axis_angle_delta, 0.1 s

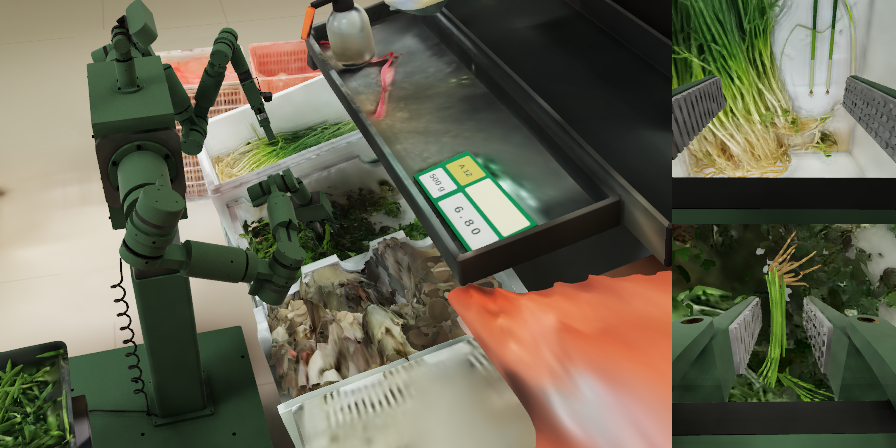R 477 49 -37, 38 41 -83, 91 -33 25, 33. L 396 433 73, 30 0 -95, -2 -100 -1, 85. Camera 3 -1772 1399, 21 77 -60, 96 -26 0

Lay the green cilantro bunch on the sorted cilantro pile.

right position: 0.1 -0.1 -1.1; rotation: -0.74 -0.67 -0.03 0.5; gripper: 2.1
